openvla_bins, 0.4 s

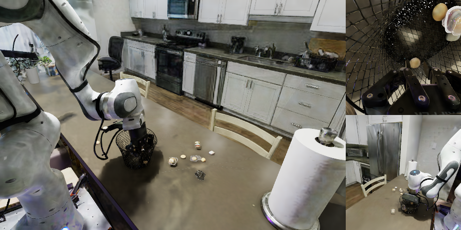R -125 187 828, 15 93 32, 66 -34 67, 31. Camera 590, 4 -88 -47

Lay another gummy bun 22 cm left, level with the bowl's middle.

128 133 131 128 128 128 92
